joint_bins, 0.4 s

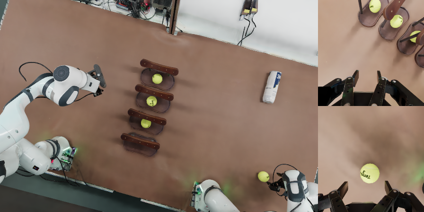R joints -34 1 -26 -147 2 136 69, 198 -867 107, -10 18 -98, -76 62 19, 85. L joints -21 -11 -4 -137 -11 134 36, 445 307 254, 4 -17 -98, -80 -60 7, 46. Camera 367 -64 1436, 6 1 -100, 28 -96 1

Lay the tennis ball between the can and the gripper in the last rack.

128 146 130 121 143 151 116 254 128 128 128 128 128 128 128 135
